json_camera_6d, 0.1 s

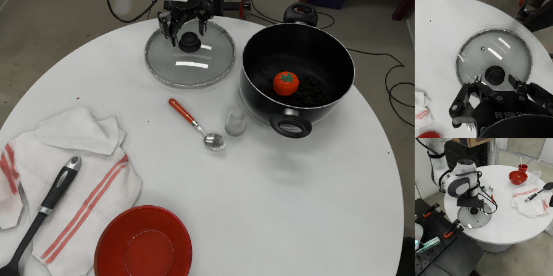R -48 -257 690, 0 45 89, 84 -48 24, 77. Camera 549, 0 -45 -89
{"arm": {"position": [-0.048, -0.257, 0.690], "rotation": [-0.535, -0.753, 0.383, 0.845, -0.479, 0.238], "gripper": 0.077}}

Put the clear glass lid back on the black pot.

{"arm": {"position": [-0.048, -0.257, 0.690], "rotation": [-0.536, -0.753, 0.381, 0.844, -0.481, 0.236], "gripper": 0.072}}
